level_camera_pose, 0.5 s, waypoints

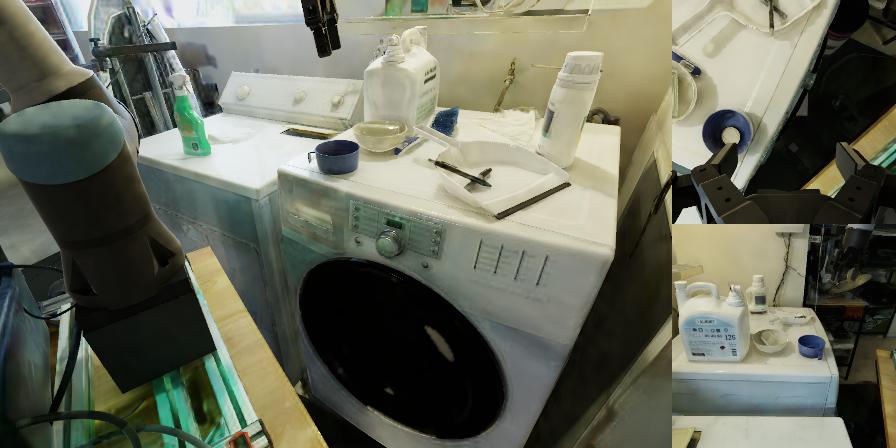R -13 67 646, 18 98 -4, -17 -1 -99, 85. Camera 337, -3 54 84, 100 5 0
R497517411518598496483499401085

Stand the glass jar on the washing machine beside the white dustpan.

R501546464551586494487500401085
